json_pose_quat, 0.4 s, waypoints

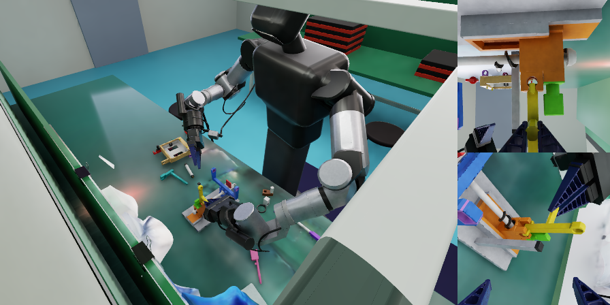R 378 -76 169, 24 81 -53, 37 43 82, 69. L 416 76 118, 13 -84 -53, 99 15 1, 11. Camera 644 618 871, -39 -65 -65, -86 51 0
{"right": {"position": [0.378, -0.076, 0.169], "rotation": [0.013, 0.226, 0.846, 0.482], "gripper": 0.069}, "left": {"position": [0.416, 0.076, 0.118], "rotation": [0.370, 0.571, 0.663, -0.313], "gripper": 0.011}}

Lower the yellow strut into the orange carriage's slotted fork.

{"right": {"rotation": [0.012, 0.225, 0.847, 0.482], "gripper": 0.070}, "left": {"position": [0.416, 0.076, 0.111], "rotation": [0.369, 0.566, 0.667, -0.314], "gripper": 0.000}}
